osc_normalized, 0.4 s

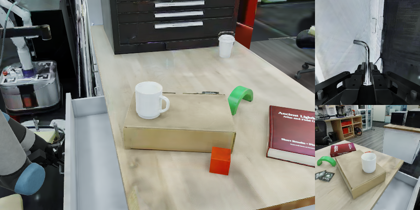R 340 437 -109, 49 18 -85, -87 17 -46, 8. Camera 336 -369 574, 36 77 -53, 91 -42 0

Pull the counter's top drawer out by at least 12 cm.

[-0.026, -0.003, 0.032, -0.005, 0.005, -0.004, 0.17]
